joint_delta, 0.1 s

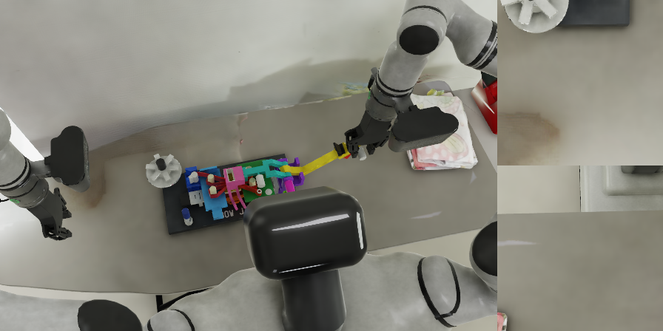R joints 63 58 -119 -97 97 99 -124, 308 -216 158, 1 -1 -100, -2 100 -1, 27. L joints -53 -29 146 97 67 70 -114, 278 363 132, 0 0 -100, -100 -2 0, 32. Camera -61 85 870, 47 -9 -88, -20 -98 0

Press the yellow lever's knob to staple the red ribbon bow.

R493504496494493493501501 L500500500500500500500499
